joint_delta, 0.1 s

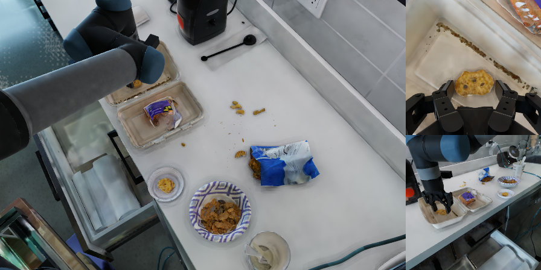R joints -169 -63 92 -119 -90 85, 594 255 32, 0 0 -100, -96 -29 0, 62. Camera 265 -299 815, 35 30 -89, 65 -76 0

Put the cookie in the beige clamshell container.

R500491488519500500501
